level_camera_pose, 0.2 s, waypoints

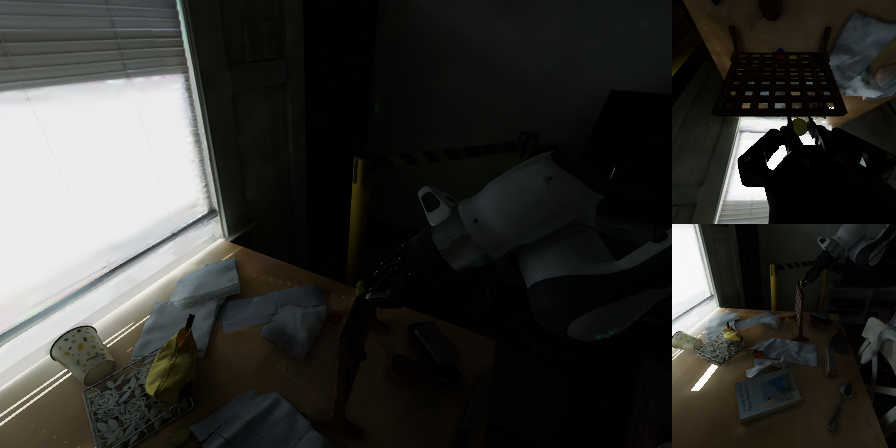R 62 397 409, -62 76 22, -33 1 -95, 31. Camera 668, 1 54 84, 100 -2 0
R516599352438576522467501405031

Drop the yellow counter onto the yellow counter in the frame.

R515601353438576522467500405000
